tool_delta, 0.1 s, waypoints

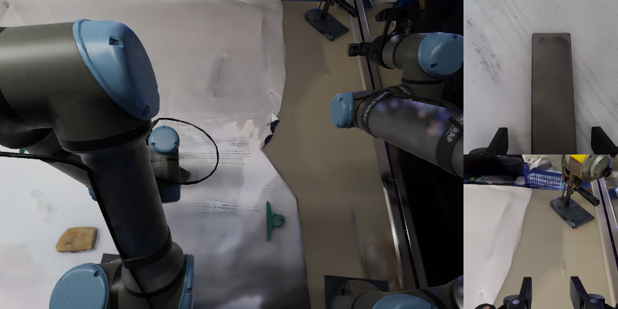R 368 568 592, -7 64 76, 100 0 9, 40. L -266 869 350, -30 93 19, 53 0 85, 80. Camera 897, -1 92 40, 100 1 0

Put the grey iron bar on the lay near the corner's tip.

R500500500500500500501 L495500513500500500499
